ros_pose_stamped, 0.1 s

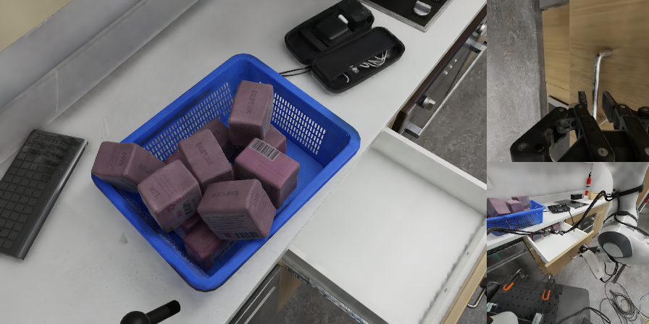R 394 -256 -109, 44 56 -70, 43 56 71, 22. Camera 146 204 851, 49 5 -87, 3 -100 -4
pose: {position: {x: 0.3937, y: -0.2564, z: -0.1090}, orientation: {x: 0.297, y: 0.873, z: 0.364, w: 0.128}}
gripper: {position: 0.0217}

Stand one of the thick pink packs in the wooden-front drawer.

pose: {position: {x: 0.3799, y: -0.2586, z: -0.0648}, orientation: {x: 0.273, y: 0.887, z: 0.360, w: 0.097}}
gripper: {position: 0.0257}
